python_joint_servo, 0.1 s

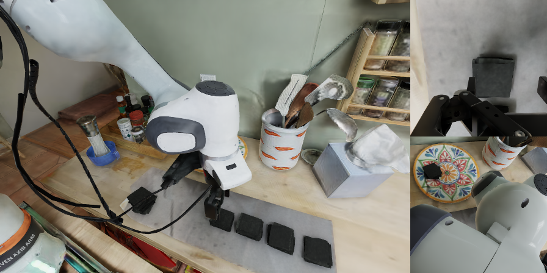R joints -17 14 -30 -137 15 149 23, 329 -377 44, -1 0 -100, 99 11 -1, 76. Camera 34 -536 524, 68 44 -58, 49 -87 -7
arm.servo_j([-0.295, 0.249, -0.530, -2.391, 0.267, 2.604, 0.394])
arm.gripper.move(0.076)

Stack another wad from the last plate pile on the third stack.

arm.servo_j([-0.196, 0.185, -0.512, -2.366, 0.211, 2.528, 0.509])
